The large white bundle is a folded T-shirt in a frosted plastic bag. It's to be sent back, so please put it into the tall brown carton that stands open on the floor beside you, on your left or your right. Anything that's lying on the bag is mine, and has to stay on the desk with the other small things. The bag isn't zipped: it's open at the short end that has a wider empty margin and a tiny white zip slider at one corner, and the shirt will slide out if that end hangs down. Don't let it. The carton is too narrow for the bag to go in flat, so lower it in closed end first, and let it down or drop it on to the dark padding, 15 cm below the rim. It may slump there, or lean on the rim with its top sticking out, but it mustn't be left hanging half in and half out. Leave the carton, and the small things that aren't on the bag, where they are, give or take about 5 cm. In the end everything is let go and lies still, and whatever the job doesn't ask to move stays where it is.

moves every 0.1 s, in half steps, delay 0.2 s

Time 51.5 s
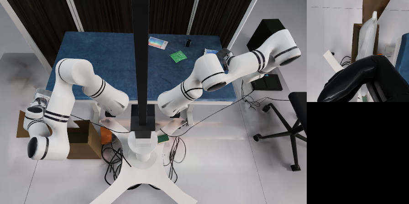C559 R610706440511599502451503587052e613605366 L363723374480597484490514599006e421644293

L506516506
L504514505
L504514505
L503514506
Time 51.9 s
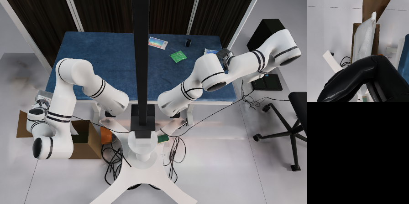C559 R610706440511599502451503587052e613605366 L363727374480597484490514598006e423648294

L503510506
L504504505
L503500504
L503500504
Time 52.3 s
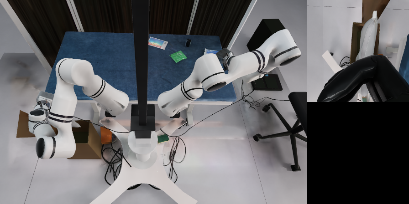C559 R610706440511599502451503587052e613605366 L363730374480597484490514599006e423650295

hold
L503500504
hold
hold
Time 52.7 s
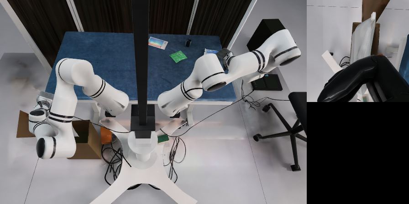C559 R610706440511599502451503587052e613605366 L363730374481597484490514599006e424650296

hold
hold
hold
hold
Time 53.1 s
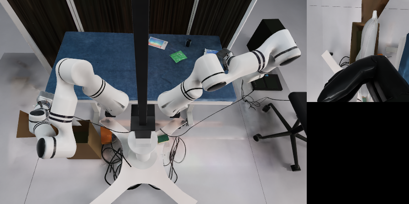C559 R610706440511599502451503587052e613605366 L364730374481597485491514599006e424650296

hold
hold
hold
hold
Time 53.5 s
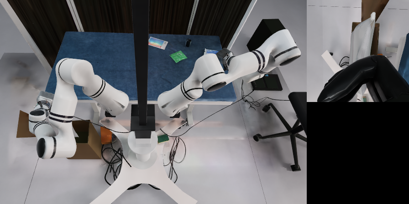C559 R610706440511599502451503587052e613605366 L364730374481597485491514599006e424650296

hold
hold
hold
hold
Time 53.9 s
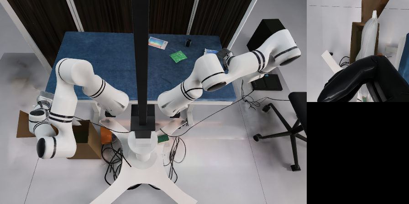C559 R610706440511599502451503587053e613605366 L364730374481597485491514599006e424650296

hold
hold
hold
hold
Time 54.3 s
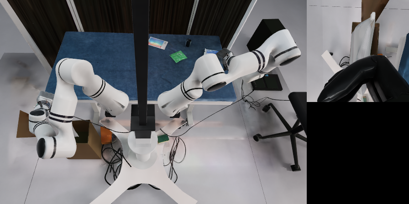C559 R610706440511599502451503587053e613605366 L364730374481597485491514599006e424650296

hold
hold
hold
hold
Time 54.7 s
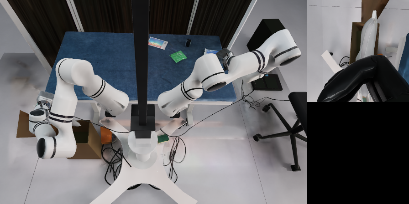C559 R610706440511599502451503587053e613605366 L364730374481597485491514599006e424650296

hold
hold
hold
hold
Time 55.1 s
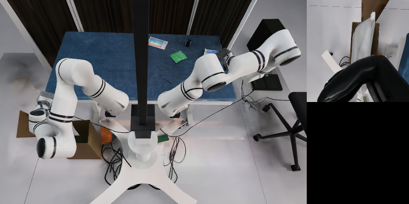C559 R610706440511599502451503587053e613605366 L364730374481597485491514599006e424650296

hold
hold
hold
hold
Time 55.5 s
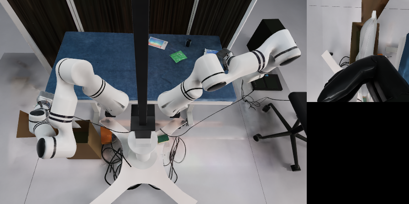C559 R610706440511599502451503587053e613605366 L364730374481597485491514599006e424650296

hold
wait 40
L492522502
L484546505500498500499
L489560508
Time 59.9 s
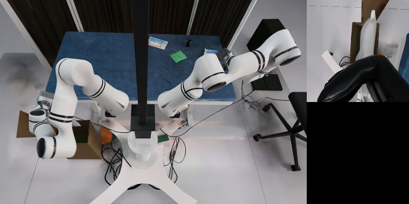C559 R610706440511599502451503587053e613605366 L363731374480597484491514599006e424651296

L498564508
L503566506
L506564506
L507564504e500530534
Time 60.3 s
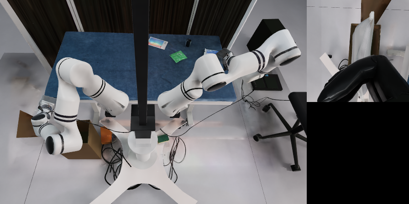C559 R610706440511599502451503587053e613605366 L360742374479596483490515598006e425660303

L506564501e494526533
L506566494
L506562492
L506536497
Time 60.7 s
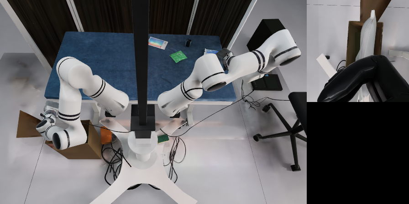C559 R610706440511599502451503587053e613605366 L361756374479596484490515598006e426667310

L505530498
L503534495e480506516
L506536492e477504517
L505522496
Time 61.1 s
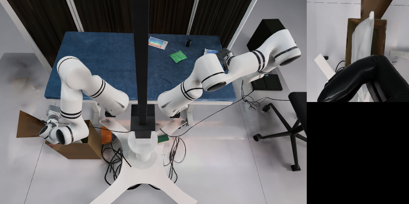C559 R610706440511599502451503587053e613605366 L361764372480597484490514598006e425671316

L499516497
L497516496
L501516498
L503512499
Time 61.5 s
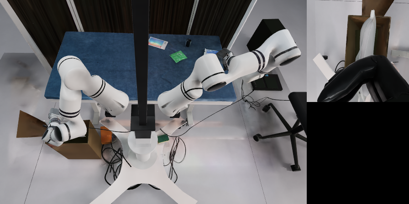C559 R610706440511599502451503587053e613605366 L362769370480597484490514598006e422672319

L503512499
L501514498e480498512
L500512500e477498513
L500504500
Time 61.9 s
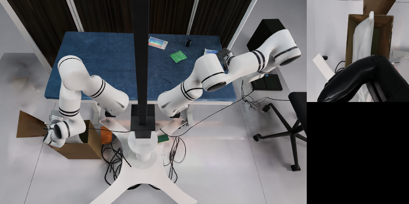C559 R610706440511599502451503587053e613605366 L362773369480597484489514598006e420673321

hold
hold
hold
hold
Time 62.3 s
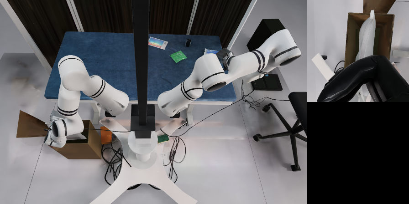C559 R610706440511599502451503587053e613605366 L362774369481597484489514598006e418673323

hold
hold
hold
hold
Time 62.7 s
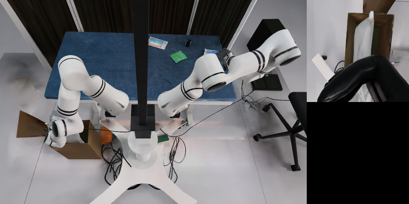C559 R610706440511599502451503587053e613605366 L362774369481597484490514598006e418673323

hold
hold
hold
hold
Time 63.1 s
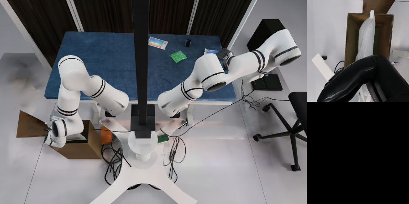C559 R610706440511599502451503587053e613605366 L362774369481597484490514599006e418673323

hold
hold
hold
hold
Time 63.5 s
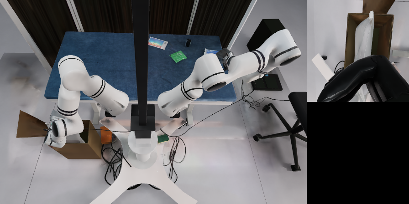C559 R610706440511599502451503587053e613605366 L362774369481597484490514599006e418672322

hold
hold
hold
hold
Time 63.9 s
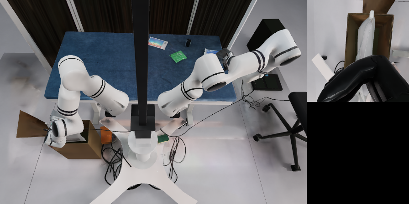C559 R610706440511599502451503587053e613605366 L362774369481597484490514599006e418672322

hold
hold
hold
hold
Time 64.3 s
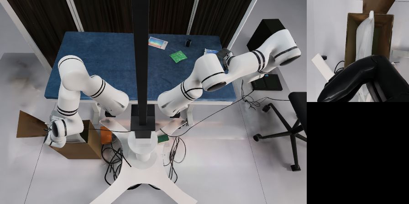C559 R610706440511599502451503587053e613605366 L362774369481597484490514599006e418672322

hold
hold
hold
hold
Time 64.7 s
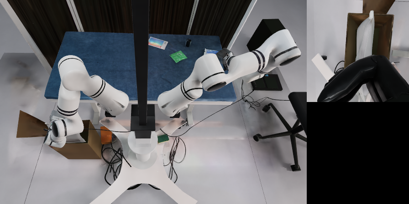C559 R610706440511599502451503587053e613605366 L362774369481597484490514599006e418672322

hold
hold
hold
hold
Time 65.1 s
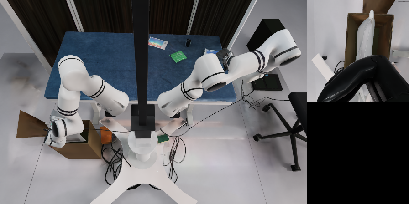C559 R610706440511599502451503587053e613605366 L362774369481597484490514599006e418672322

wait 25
L500500500500500500540
L500500500500500500540
L500500500500500500540
L500500500500500500534
L500500500500500500524
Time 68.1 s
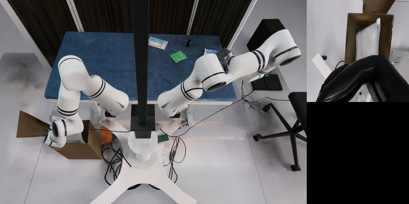C559 R610706440511599502451503587053e613605366 L362774369481597484490514599038e418672322

L500500500500500500510
hold
hold
hold
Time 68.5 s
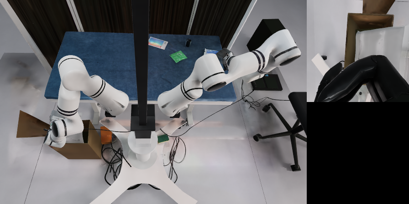C559 R610706440511599502451503587053e613605366 L362774369481597484490514599063e418672322

hold
hold
L500474500
L500446500
L498418490
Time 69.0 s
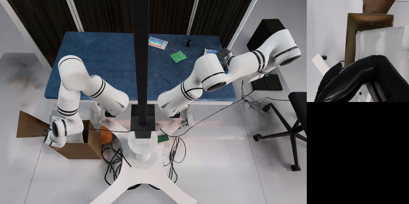C559 R610706440511599502451503587053e613605366 L362773370481597485490513599063e419672321

L500406484
L502400476
L503400472
L505402464e499414434
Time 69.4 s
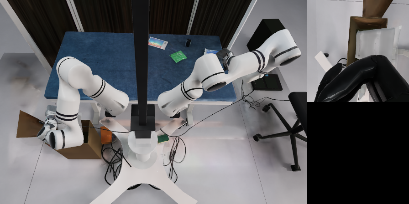C559 R610706440511599502451503587053e613605366 L363756369482597486489512599063e423663306

L509404462
L512410456
L513410455
L511426458
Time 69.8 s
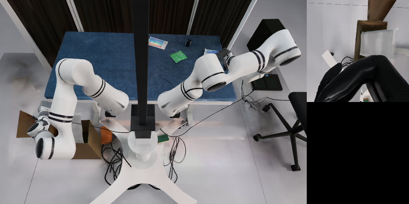C559 R610706440511599502451503587053e613605366 L365735364481597486490513599063e425647294

L511442467
L505468482
L499490493
hold
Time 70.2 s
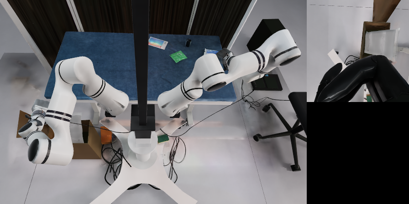C559 R610706440511599502451503587053e613605366 L367722357481597485490514599063e428634288

hold
hold
hold
hold
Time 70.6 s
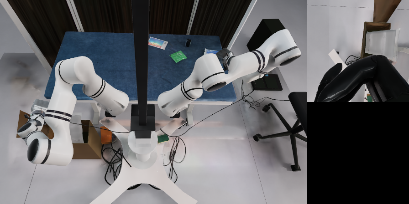C559 R610706440511599502451503587053e613605366 L367721356481597484490514599063e429633287

hold
hold
hold
hold
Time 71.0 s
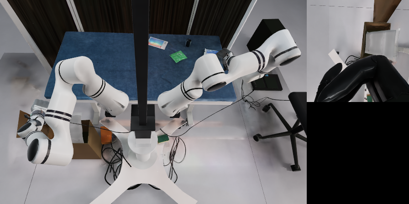C559 R610706440511599502451503587053e613605366 L367721356481597485490514599063e429633287

hold
hold
hold
hold
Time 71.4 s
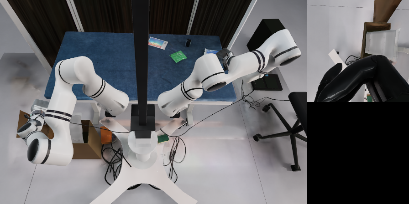C559 R610706440511599502451503587054e613605366 L367721356481597484490514599063e429633287

done
